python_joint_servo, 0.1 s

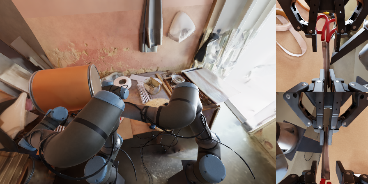R joints -26 -126 -72 -78 123 -49, 291 330 161, -52 17 -84, 81 40 -42, 38. L joints -21 -81 -129 -105 73 129, 258 379 147, 3 -76 -65, -81 -40 43, 11. Camera -104 74 911, 69 0 -72, -1 -100 -1
right.servo_j([-0.445, -2.198, -1.259, -1.367, 2.139, -0.858])
right.gripper.move(0.038)
left.servo_j([-0.375, -1.421, -2.249, -1.834, 1.268, 2.258])
left.gripper.move(0.011)

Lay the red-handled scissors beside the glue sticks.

right.servo_j([-0.453, -2.195, -1.242, -1.391, 2.137, -0.866])
left.gripper.move(0.000)
